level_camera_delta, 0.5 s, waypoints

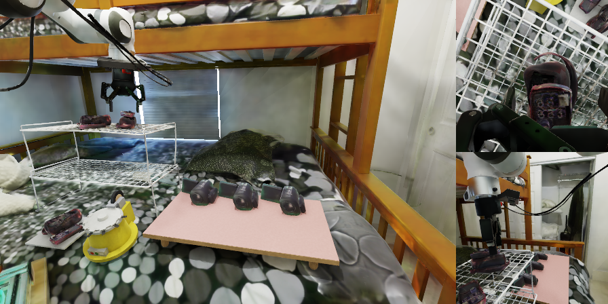R -392 102 858, -6 99 -12, -97 -8 -22, 88. Camera 509, -1 30 95, 100 2 0

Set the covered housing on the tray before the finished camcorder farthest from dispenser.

R490537521505492500500
